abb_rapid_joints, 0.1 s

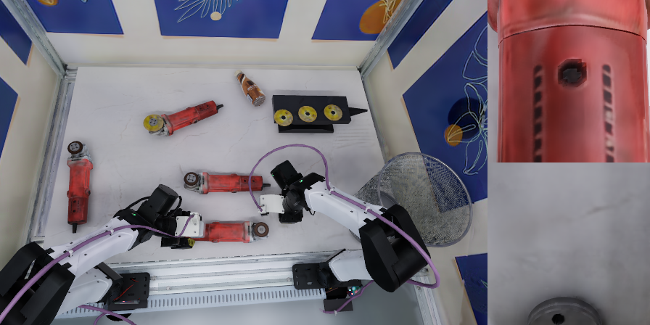R joints 28 87 40 -43 0 -58, 194 -203 12, -1 1 -100, 100 -6 -1, 26. L joints -38 77 24 -13 30 49, 141 90 26, -3 -60 -80, -100 5 0, 49. Camera -18 23 925, 39 -10 -91, -6 -99 9
T_ROB_R: MoveAbsJ [27.9,87.3,40.3,-43.1,-0.5,-57.9], vmax, fine, tool0;
T_ROB_R: g_MoveTo 26.1;
T_ROB_L: MoveAbsJ [-37.5,76.8,24.0,-13.1,30.2,49.5], vmax, fine, tool0;
T_ROB_L: g_MoveTo 48.7;

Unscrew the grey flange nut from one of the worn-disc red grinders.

T_ROB_R: MoveAbsJ [27.5,89.6,42.3,-42.6,0.4,-57.8], vmax, fine, tool0;
T_ROB_R: g_MoveTo 0.0;
T_ROB_L: g_MoveTo 6.1;
